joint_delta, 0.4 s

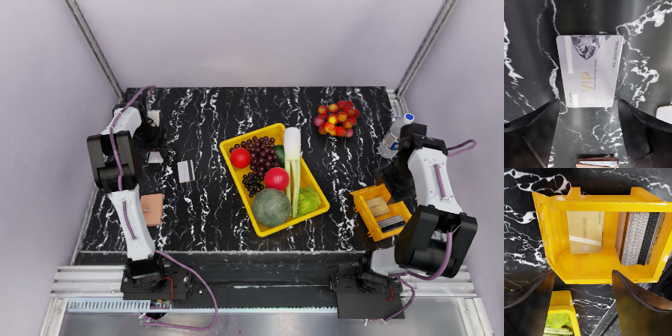R joints -16 81 64 -66 12 55, 230 -377 126, 6 -23 -97, -95 -31 2, 61. L joints 10 130 101 -52 2 10, 433 383 19, 17 0 -99, 0 -100 0, 64. Camera -172 14 963, 50 1 -86, 0 -100 -1

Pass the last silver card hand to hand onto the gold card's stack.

R500500500500500500501 L500502479523502500501
